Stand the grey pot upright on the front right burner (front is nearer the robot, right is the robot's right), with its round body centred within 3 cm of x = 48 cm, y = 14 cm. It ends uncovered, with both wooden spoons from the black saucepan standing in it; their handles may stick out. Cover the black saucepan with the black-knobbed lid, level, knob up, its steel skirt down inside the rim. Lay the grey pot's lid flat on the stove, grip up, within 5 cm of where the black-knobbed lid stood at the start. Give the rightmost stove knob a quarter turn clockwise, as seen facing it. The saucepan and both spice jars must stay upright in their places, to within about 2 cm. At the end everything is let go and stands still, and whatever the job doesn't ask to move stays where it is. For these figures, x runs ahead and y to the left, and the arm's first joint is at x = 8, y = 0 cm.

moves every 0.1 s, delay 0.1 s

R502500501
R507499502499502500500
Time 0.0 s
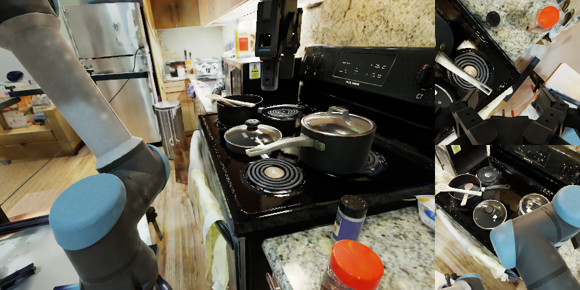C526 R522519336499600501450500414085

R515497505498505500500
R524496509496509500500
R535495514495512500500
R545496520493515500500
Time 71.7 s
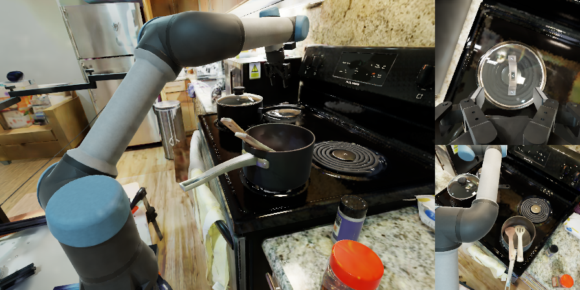C526 R568553499522596514551501414068

R505502500
R503501500
R501500499
hold
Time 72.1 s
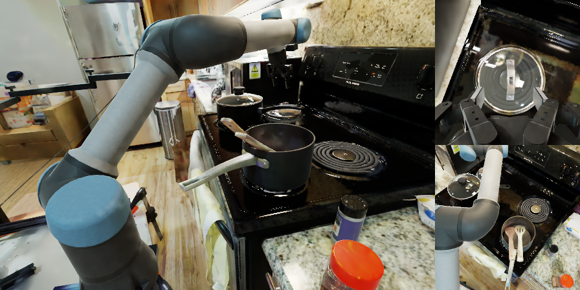C526 R570554499523596514551500414068

hold
hold
hold
R505522502
R514565505
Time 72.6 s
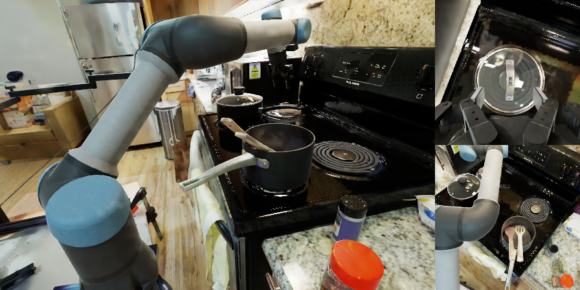C526 R570555499523596514551500414068

R517586506
R515578505
R510557503
R505535501
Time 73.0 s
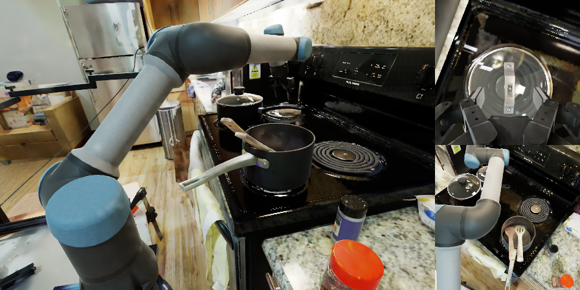C526 R574570500523596514551500414068

R502519501
R500509500
hold
R499497500
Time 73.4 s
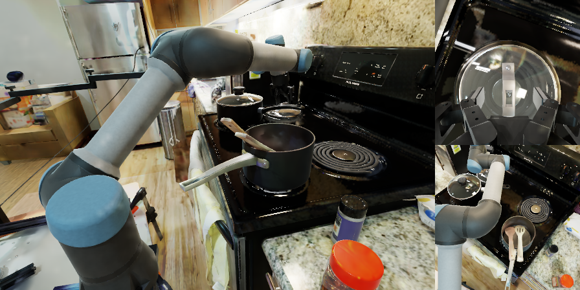C526 R575577500523596514551500414068

R499494500
R499494500
R500494500
R500494501
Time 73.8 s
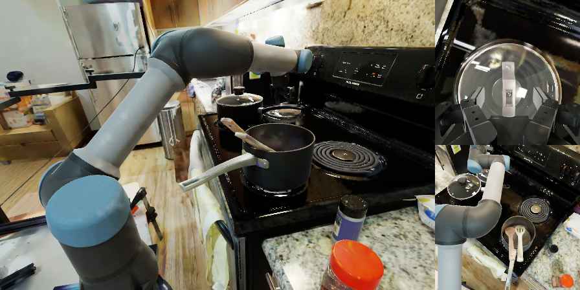C526 R575578500523596514551500414068

R500494501
R500495501
R500496501
R500497501
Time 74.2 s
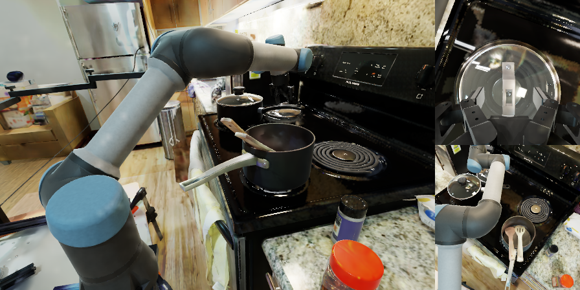C526 R575577500523596514551500414068

hold
hold
hold
hold
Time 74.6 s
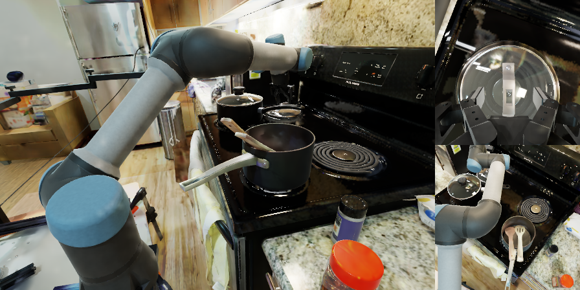C526 R575576500523596514551500414068

hold
R500501500500500500460
R500501500500500500460
R500501500500500500460
hold
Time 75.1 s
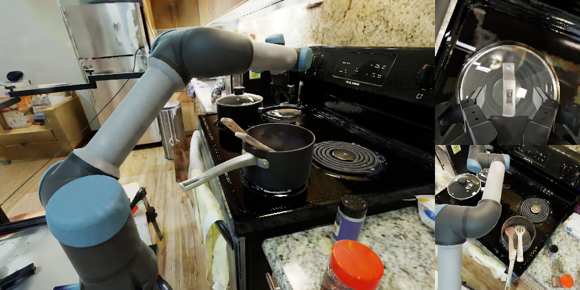C526 R575576500523596514551500414062

R500501500500500500460
R500501500500500500460
R500501499500500500471
R499501499500500500472
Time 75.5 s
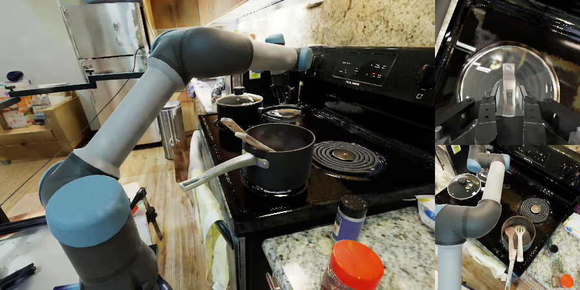C526 R575576501523596514551500414023

R499500499500500500482
R499500499500500500484
R500485500500500500484
R500469500500500500484
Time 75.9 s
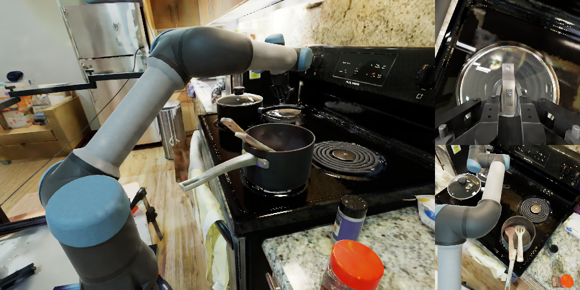C526 R575576500523596514551500414016

R498450497500503500490
R497434495500506500490
R493426488500513500490
R489423482501519500490
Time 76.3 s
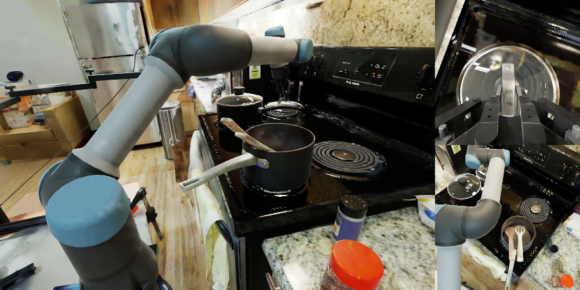C526 R574567500523596513549500413016

R486423477501524500490
R483424474501527499490
R487441480501521499490
R491458486501515499490
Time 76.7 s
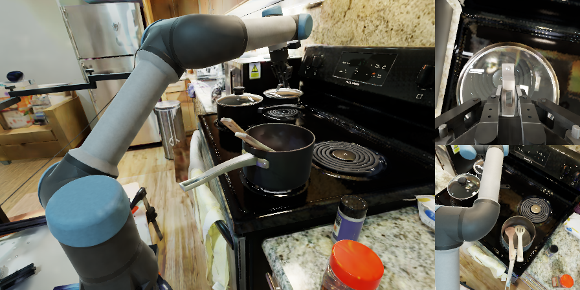C526 R571550495525597509533500406016

R495474492501508499490
R497484496500504499490
R499490499
R500492500
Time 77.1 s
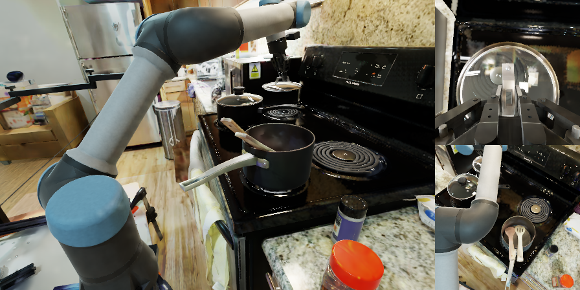C526 R569544492526596506524500403016

R500494500
R500496501
hold
hold
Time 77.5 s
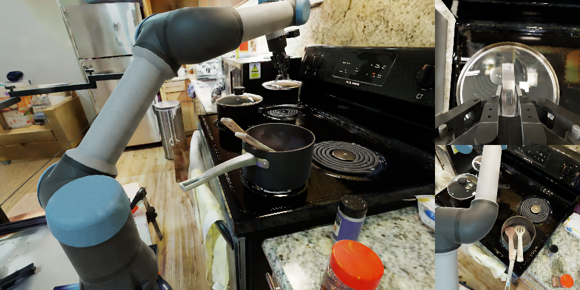C526 R569542492527596506523500403016

hold
R500502500
R500503500
R500503500
R500503500
R500503500
R500502500
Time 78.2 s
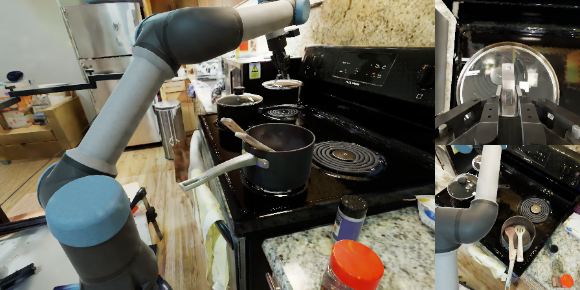C526 R569541492527596506523500403016

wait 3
R500500498
R498497492
R494493484
R489487473
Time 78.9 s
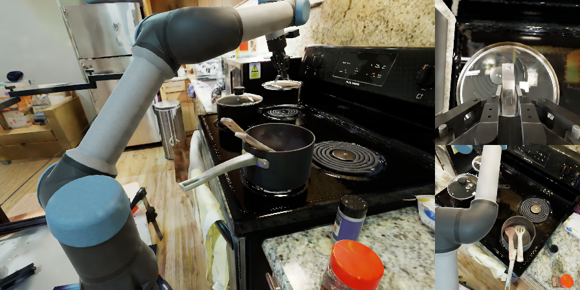C526 R569542492526596506524500403016

R484483462501501500490
R477481450
R470480439501502500490
R463482429
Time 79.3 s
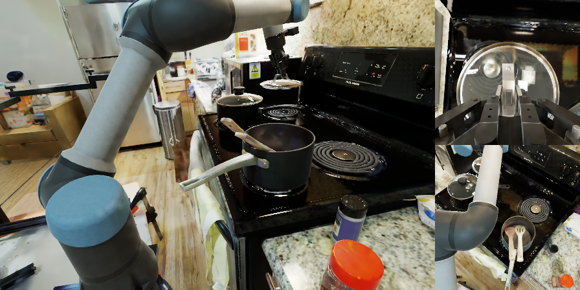C526 R565539484526596506524500403016

R456486420500503500490
R449492414
R443498410
R439505409500503499490
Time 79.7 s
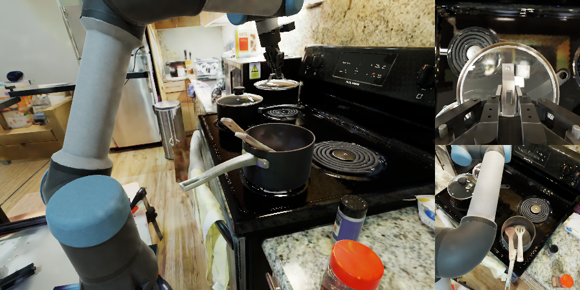C526 R555536466526596506522500402016

R438511410
R438516414
R442519421501502500490
R448520431
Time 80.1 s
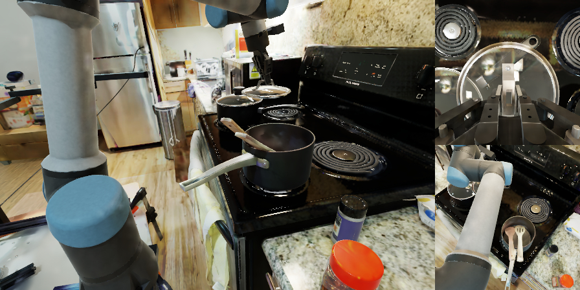C526 R540538445526596505520500402016

R456519443
R468515458
R479509473
R489505484
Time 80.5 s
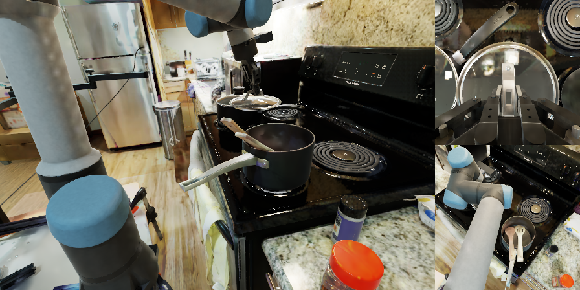C526 R528543431526596506519501402016

R495501491
R498500495
R500499497
R501499499
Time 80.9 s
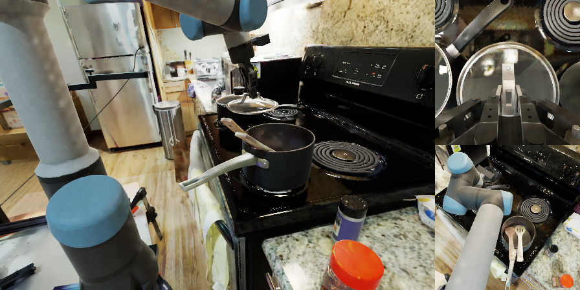C526 R526544428526596506519501402016

R501498499
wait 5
R501510502
R504536504
R504568504
R503597503
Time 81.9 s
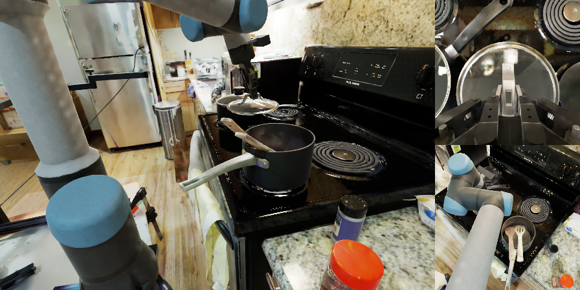C526 R527546428526596506519501402016

R499608499
R496596497
R495570496
R495544496
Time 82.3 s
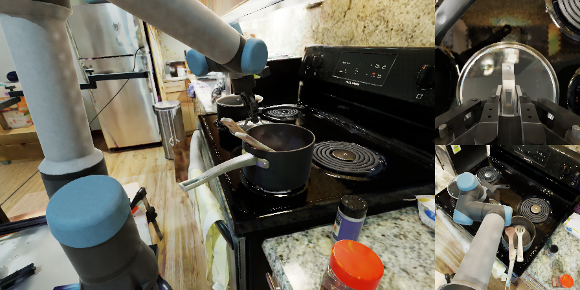C526 R527569428526596506519501402016

R497525497
R498513498
R498508499
R499505499
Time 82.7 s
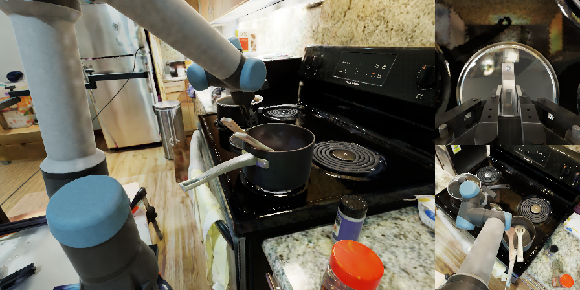C526 R527576428527596506519501402016

R499504500
R499502500
hold
hold
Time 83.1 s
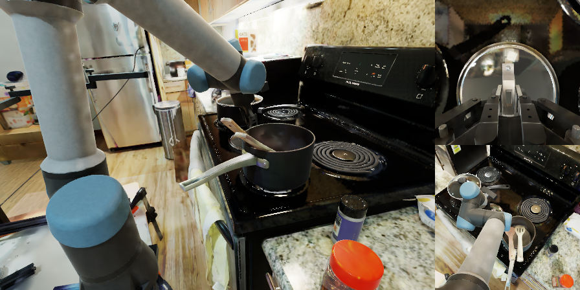C526 R526577428526596506519501402016

hold
R500499500500501500524
R500499500500501500524
R500499500500501500524
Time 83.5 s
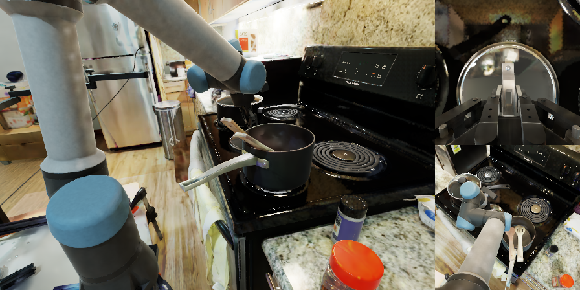C526 R526577428526596506519501402016

R500499501500500499524
R500483501500500499518
R501468501
R509450499501500496500
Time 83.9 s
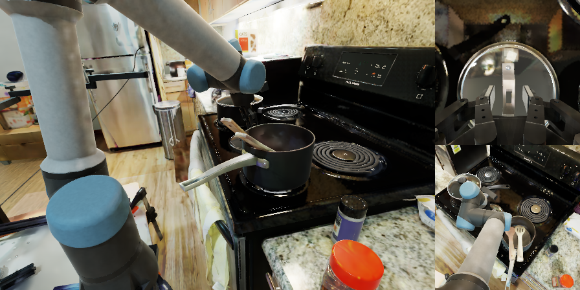C526 R526577428526596505519501402040

R518437497501500492500
R531431495503500487500
R542430492503500482500
R550430490504500479500
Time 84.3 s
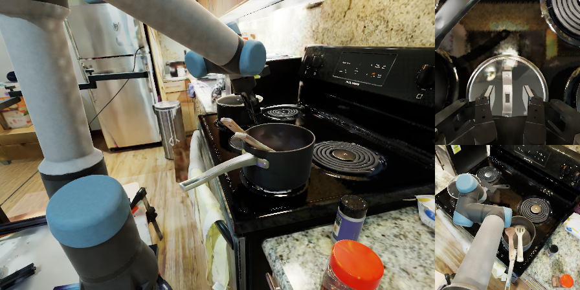C526 R530564427532595506518500402040

R555431489504500477500
R558432488505500476500
R559432488505500475500
R546448490504500481500
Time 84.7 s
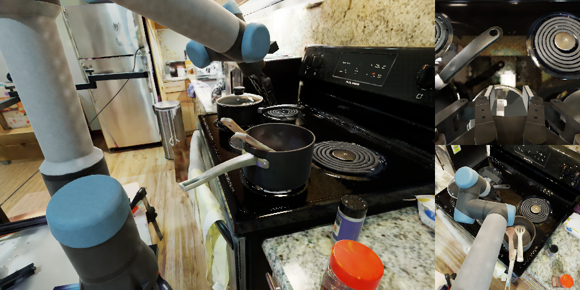C526 R542548425548587509518500402040

R532463493503500486500
R518477495501500492500
R510487497501500495500
R505492498
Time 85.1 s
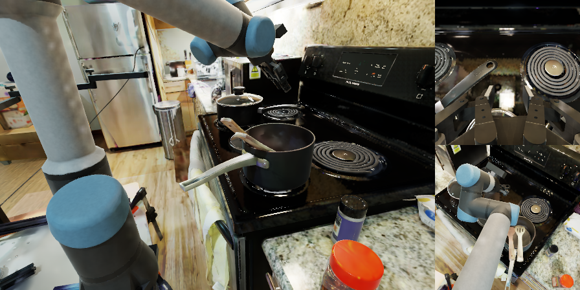C526 R551538424559580512518501402040

R503495498
R502497498
R501499499
hold
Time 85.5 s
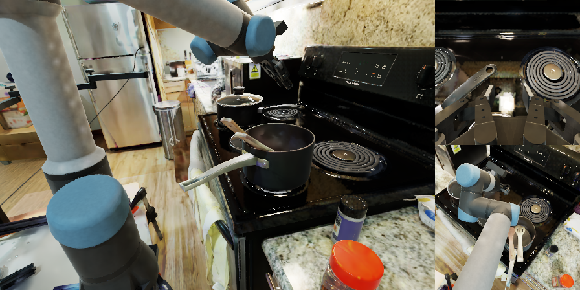C526 R552536423561579512518501402040

hold
R499502500
R499502500
R499502500
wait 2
R504501499
R517500497502500499500
R536499492504500496500
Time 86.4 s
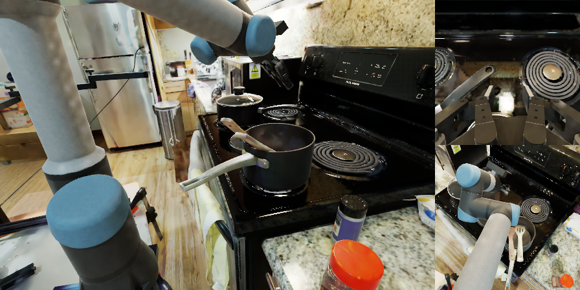C526 R552537423560579512518501402040

R559497486507500492500
R581493476509500487500
R599490464511501483500
R612487450511501479500
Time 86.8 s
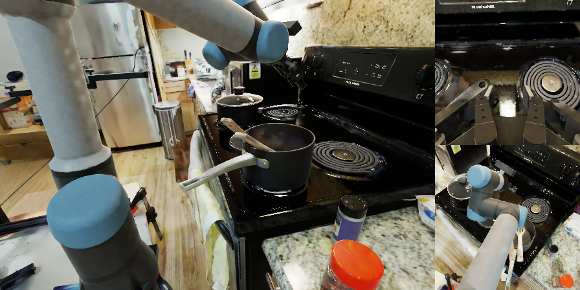C526 R564537420565575515518504402040

R618484435510501475500
R592486446507500480500
R589485436505500478500
R584484427502501477500
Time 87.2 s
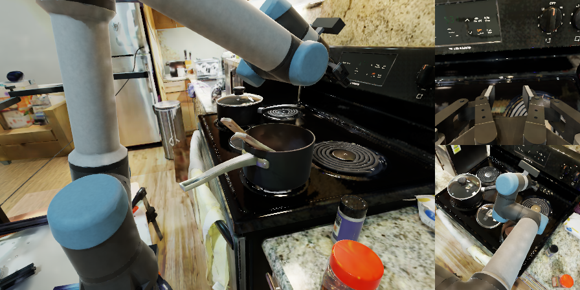C526 R590534407577561521519510402040

R583482416501501474500
R577482410499502473500
R566483412497502475500
R552485422496502478500
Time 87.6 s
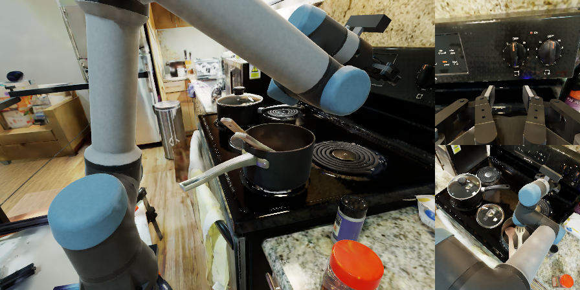C526 R609530388587544521520507402040

R536489440496501483500
R523492461497501489500
R513495477498500493500
R507497488499500496500
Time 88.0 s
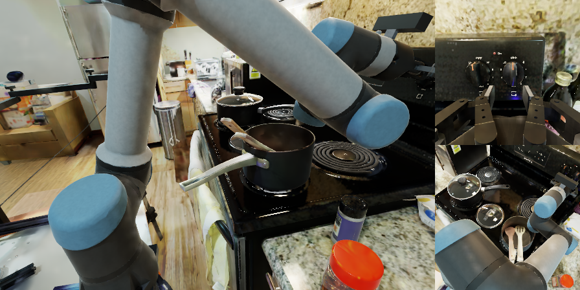C526 R619527373593531519519501402040

R504498494
R503499498
R502499499
R502499500
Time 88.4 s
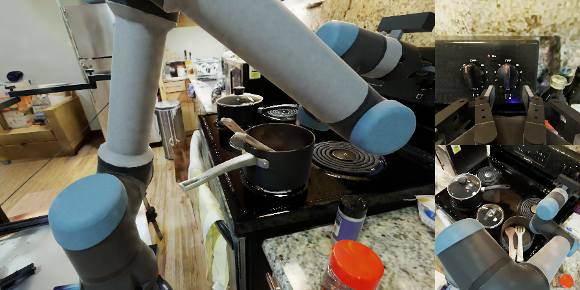C526 R620527371594529518519500402040

hold
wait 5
R513503503
R537508509
R548512512
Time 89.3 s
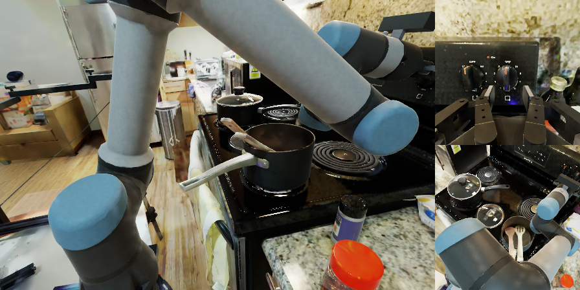C526 R621527371594529518519500402040

R543511511
R530508509
R517505506
R508503504
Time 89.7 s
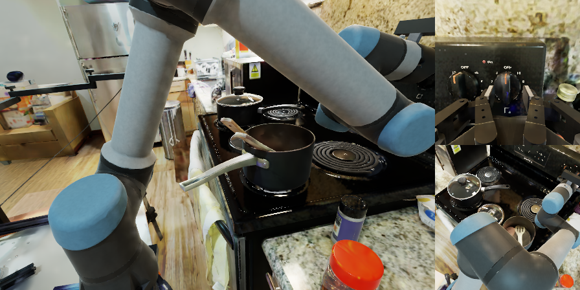C526 R631529373594529518519500402040

R503502503
R501501502
R500501502
hold
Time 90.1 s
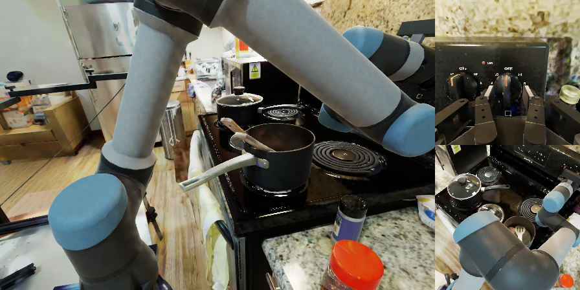C526 R633530373594529518519500402040

hold
hold
hold
hold
R500500500500500500474
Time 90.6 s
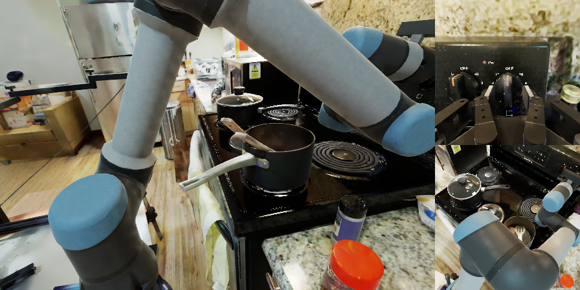C526 R633530374594529518519500402040

R500500500500500500474
R500500500500500500474
hold
R500500500500500500486
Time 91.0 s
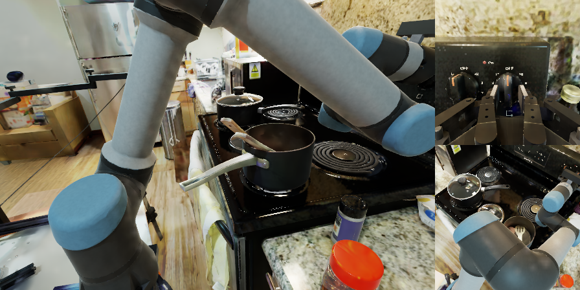C526 R633530374594529518519500402022

hold
R500500500517505504500
R500499500534511507500
R500499500549515510500
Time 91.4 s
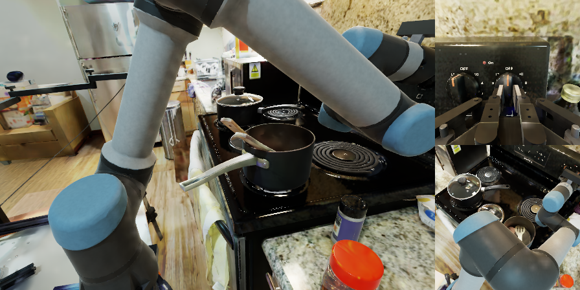C526 R633530374594529518518504402015

R500498500560519512500
R500497499565520513500
R501497499568521513500
R501497498569522513500
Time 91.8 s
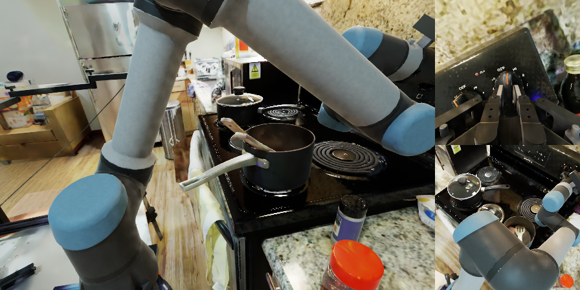C526 R633530374594529519502549413015

R501497498569522513500
R501497497569522513500
R501498497569522513500
R500498498553516510500
